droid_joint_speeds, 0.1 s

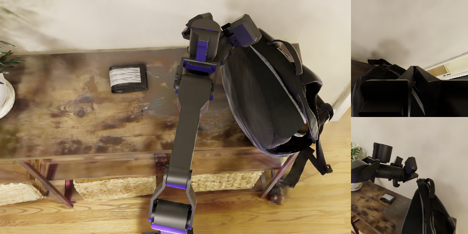R joints -17 93 92 -18 20 -48, 459 -202 676, 74 -59 -31, -16 -61 78, 3. Camera -124 -3 1530, 40 -4 -92, -10 -100 0

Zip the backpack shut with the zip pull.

[0.05, 0.11, 0.03, 0.02, 0.05, -0.20, 1.00]
